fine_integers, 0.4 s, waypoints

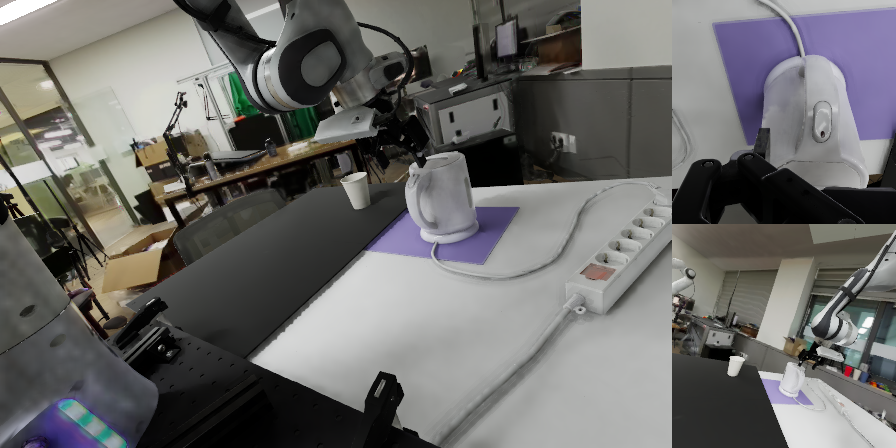R 609 -83 210, 37 -6 -93, 16 99 0, 88. Camera 26 -420 391, 66 66 -36, 58 -76 -30
60858,-8311,21039,2146,27517,-425,8762

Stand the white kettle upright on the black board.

61013,-8353,20718,2243,27519,-457,8509
